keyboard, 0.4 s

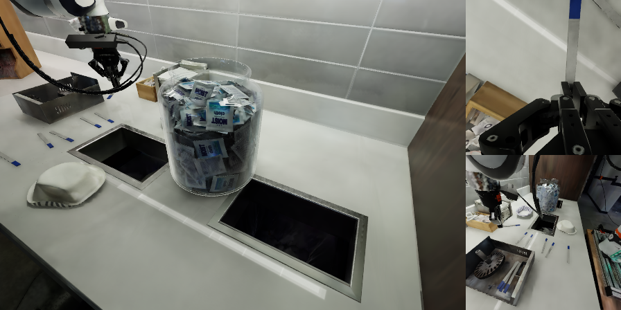R -411 312 806, 3 100 2, -100 3 -8, 9. Camera 395, 2 61 79, 100 -3 0

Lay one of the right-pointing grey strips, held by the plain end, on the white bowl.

> s4 e38 x9
